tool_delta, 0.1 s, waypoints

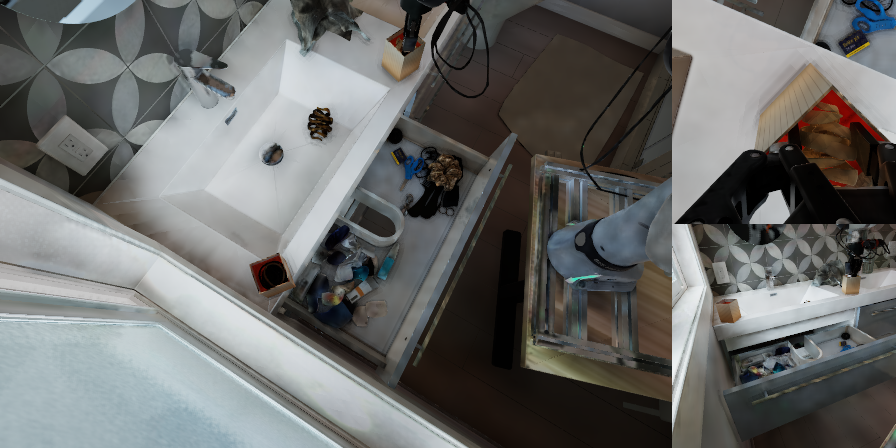R 175 680 681, 2 100 -2, -15 -2 -99, 42. Camera 751, -1 95 30, 100 1 0

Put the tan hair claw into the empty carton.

R493498509502498499460
